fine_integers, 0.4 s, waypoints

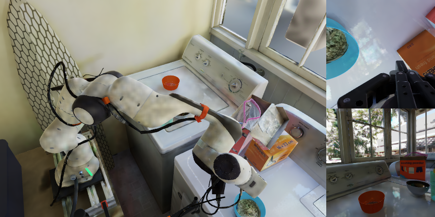R 586 -512 118, 60 9 -79, 45 78 43, 0. Camera 90 -729 899, 33 63 -70, 89 -46 0
58558,-51234,11798,7898,24051,3884,0

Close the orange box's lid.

62008,-47663,13037,1371,23429,3023,32
